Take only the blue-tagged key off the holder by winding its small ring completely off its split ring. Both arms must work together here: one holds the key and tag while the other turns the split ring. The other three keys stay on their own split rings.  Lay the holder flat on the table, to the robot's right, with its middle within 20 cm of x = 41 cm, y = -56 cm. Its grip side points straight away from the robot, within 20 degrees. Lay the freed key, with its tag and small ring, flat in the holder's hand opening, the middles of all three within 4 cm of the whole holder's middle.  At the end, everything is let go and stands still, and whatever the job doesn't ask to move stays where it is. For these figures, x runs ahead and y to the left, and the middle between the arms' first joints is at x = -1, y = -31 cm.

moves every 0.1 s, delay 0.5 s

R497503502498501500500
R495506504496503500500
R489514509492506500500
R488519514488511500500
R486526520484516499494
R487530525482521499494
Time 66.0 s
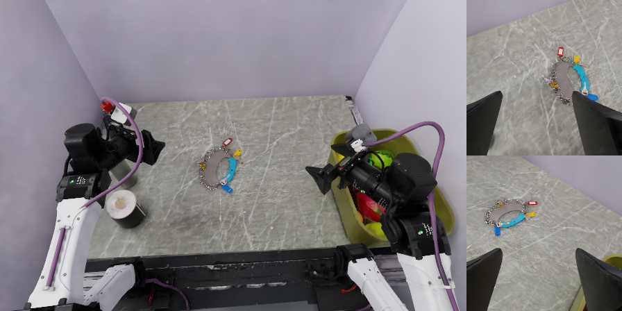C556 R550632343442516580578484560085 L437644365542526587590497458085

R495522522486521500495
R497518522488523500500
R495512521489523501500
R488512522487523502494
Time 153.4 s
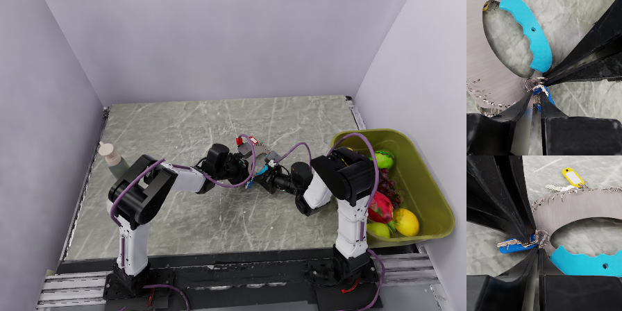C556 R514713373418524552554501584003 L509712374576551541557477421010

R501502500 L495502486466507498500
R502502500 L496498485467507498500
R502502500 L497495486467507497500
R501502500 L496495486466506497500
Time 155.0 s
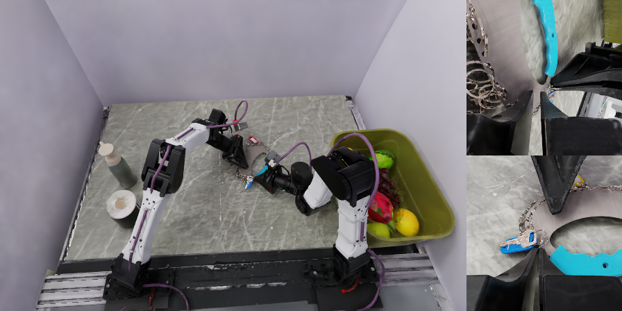C556 R515713374419525553555501584003 L508714385584550479542415469010

L495492485490501501500
L497492488491501500500
L498492490492501500500
L498492491493500499500
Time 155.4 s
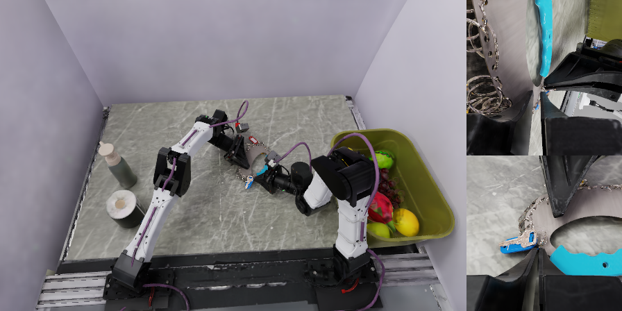C556 R515713374419525553555501584003 L509714384585545472540411479010

L499492493495500499500
L500492495496500499500
L500493500
L500493501
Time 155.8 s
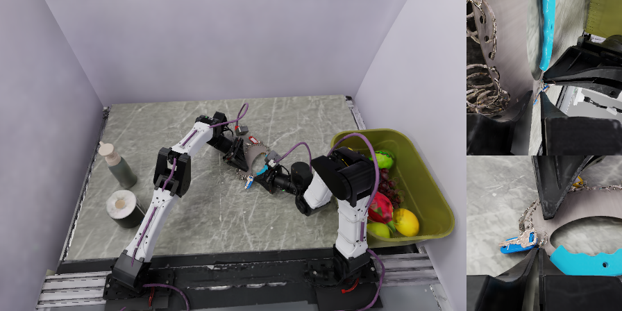C556 R515713374419525553555501584003 L508714381584545469542411483010

L500496501
L501497502
L501498502
L501497502
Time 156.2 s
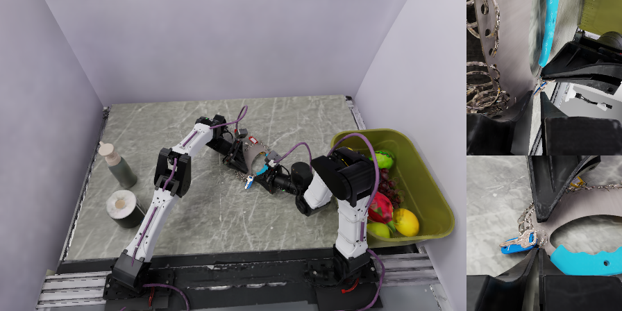C556 R515712374419524553555500584003 L507713379585541466540409489010

L501497502
L501496502
L501496502
L502496501
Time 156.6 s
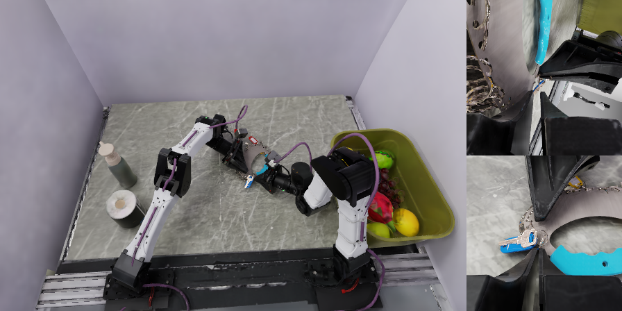C556 R515712374419524553555500584003 L507713379584542466541409489010

L502496501
L501497501
L501497501
hold
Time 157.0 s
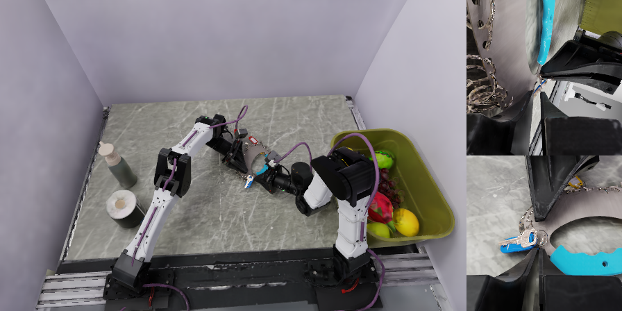C556 R515712374419524553555500584003 L507714379584543466541410488010

hold
hold
L502499500
L504499498
